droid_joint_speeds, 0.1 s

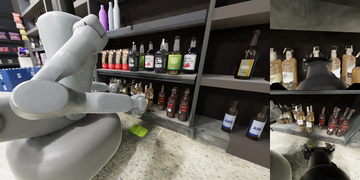R joints -107 76 56 114 8 -14 -32, 300 -342 127, 78 20 -59, 27 -96 3, 97. L joints 41 -76 9 -69 -22 -14 -21, 693 60 230, 99 -17 1, -17 -99 0, 47. Camera -320 -655 517, 79 54 -29, 56 -83 0

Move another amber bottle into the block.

[0.00, 0.00, 0.00, 0.00, 0.00, 0.00, 0.00, 0.00, -0.06, -0.02, 0.00, 0.07, -0.01, 0.00, 0.03, 0.55]
